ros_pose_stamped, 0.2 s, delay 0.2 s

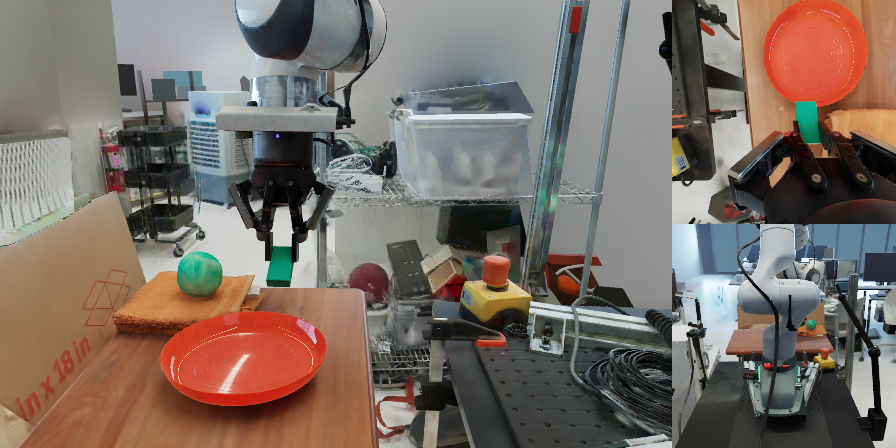R 560 -108 121, 0 23 -97, 100 1 0, 29. Camera 436 531 348, 8 -96 -28, -100 -8 0
pose: {position: {x: 0.5598, y: -0.1084, z: 0.1210}, orientation: {x: -0.699, y: -0.706, z: -0.082, w: 0.080}}
gripper: {position: 0.0291}

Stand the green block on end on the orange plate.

pose: {position: {x: 0.5748, y: -0.0831, z: 0.1680}, orientation: {x: -0.703, y: -0.706, z: 0.058, w: -0.062}}
gripper: {position: 0.0005}
